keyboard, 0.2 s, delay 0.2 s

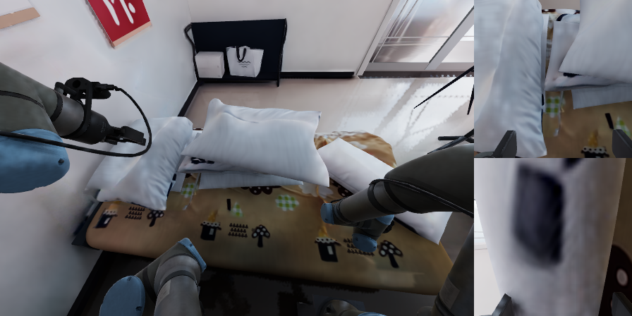R 623 805 373, 58 31 76, -19 95 -24, 87. L -340 337 347, 5 87 48, 100 0 -9, 88. Camera 907, -4 78 63, 100 5 0

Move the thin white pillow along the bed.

R> d7 r1 w9
